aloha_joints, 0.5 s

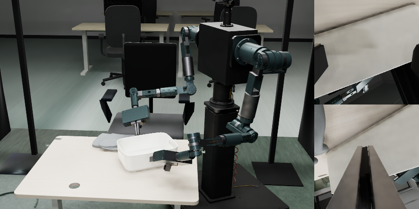R joints -88 112 110 -90 33 92 102, 460 -75 77, 17 80 -58, -87 39 29, 0. L joints -93 -98 78 -98 -52 92 -76, 456 248 76, 23 -84 -49, 94 6 35, 79. Camera 994 1672 909, -32 -88 -34, -94 35 0
[-1.616, -1.711, 1.361, -1.713, -0.905, 1.605, -1.323, 0.99, -1.542, 1.960, 1.919, -1.569, 0.569, 1.611, 1.775, 0.00]

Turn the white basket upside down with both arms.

[-1.588, -1.711, 1.496, -1.677, -0.892, 1.467, -1.357, 1.00, -1.517, 1.900, 1.755, -1.444, 0.635, 1.449, 1.864, 0.00]
